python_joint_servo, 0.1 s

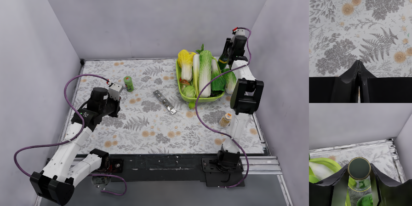R joints -10 127 108 1 0 0, 640 -416 193, 94 -16 -32, -17 -99 1, 30. L joints -19 51 51 -42 4 4, 238 212 194, 69 -31 -66, -42 -91 0, 0. Camera -197 11 943, 52 3 -85, 0 -100 -3
right.servo_j([-0.172, 2.221, 1.880, 0.018, 0.000, 0.004])
right.gripper.move(0.030)
left.servo_j([-0.336, 0.884, 0.894, -0.733, 0.078, 0.070])
left.gripper.move(0.000)

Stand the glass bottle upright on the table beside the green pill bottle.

right.servo_j([-0.173, 2.205, 2.012, -0.117, -0.002, 0.006])
right.gripper.move(0.000)
